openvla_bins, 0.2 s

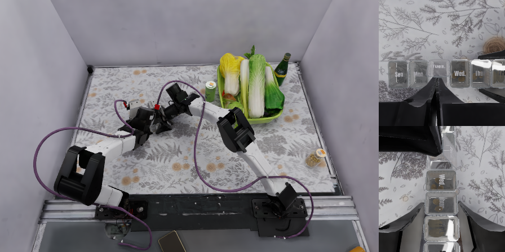R -154 8 1074, -84 51 19, -37 -79 48, 40. L -214 19 1038, -26 -24 93, 93 -31 18, 0. Camera 950, -2 -51 -86

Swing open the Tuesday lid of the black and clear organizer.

128 128 128 128 128 128 0 123 115 134 130 129 128 0
